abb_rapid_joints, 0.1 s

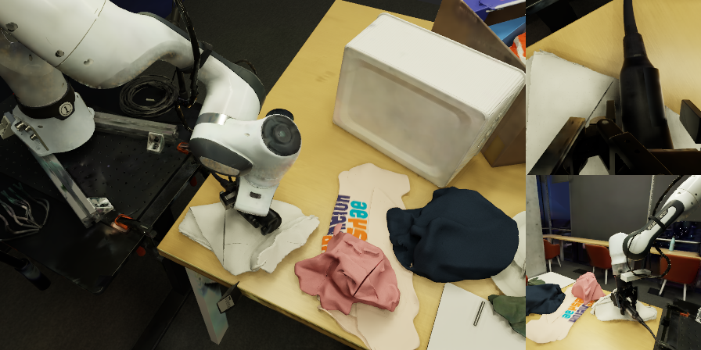R joints -36 43 40 -114 -21 126 42, 508 60 42, -34 16 -93, 43 90 0, 63. Camera 798 -373 794, -30 54 -79, 87 49 0
MoveAbsJ [-36.3,42.7,39.8,-114.0,-21.4,126.2,41.7], vmax, fine, tool0;
g_MoveTo 62.5;

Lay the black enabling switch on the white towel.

MoveAbsJ [-36.7,42.1,40.3,-113.7,-20.9,125.4,41.5], vmax, fine, tool0;
g_MoveTo 63.6;
